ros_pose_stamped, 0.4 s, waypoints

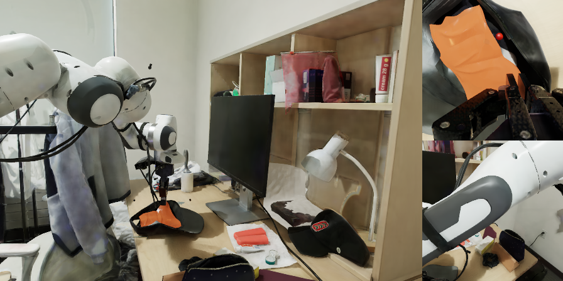R 612 418 84, -4 0 -100, 48 88 -2, 9. Camera 234 -495 472, 54 83 -14, 84 -55 2
pose: {position: {x: 0.6123, y: 0.4177, z: 0.0841}, orientation: {x: -0.250, y: -0.968, z: 0.004, w: 0.017}}
gripper: {position: 0.0088}

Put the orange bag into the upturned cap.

pose: {position: {x: 0.6188, y: 0.4192, z: 0.0790}, orientation: {x: -0.245, y: -0.969, z: 0.003, w: 0.001}}
gripper: {position: 0.0001}
